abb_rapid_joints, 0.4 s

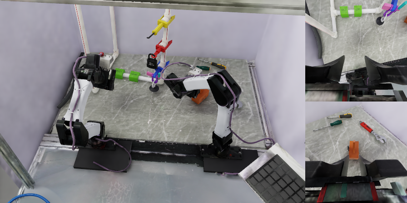R joints 46 97 57 -33 69 67, 325 -177 117, 75 -56 -35, -58 -81 5, 35. L joints -2 44 58 -59 7 8, 201 277 232, 70 -16 -69, -23 -97 -1, 69. Camera -740 -45 1165, 67 7 -74, 9 -100 -1
T_ROB_R: MoveAbsJ [46.2,96.7,57.3,-32.6,68.6,67.1], vmax, fine, tool0;
T_ROB_R: g_MoveTo 35.4;
T_ROB_L: MoveAbsJ [-1.9,44.2,58.3,-59.1,7.5,7.6], vmax, fine, tool0;
T_ROB_L: g_MoveTo 69.3;

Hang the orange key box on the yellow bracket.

T_ROB_R: MoveAbsJ [47.2,99.6,55.4,-29.8,74.0,72.0], vmax, fine, tool0;
T_ROB_R: g_MoveTo 35.0;
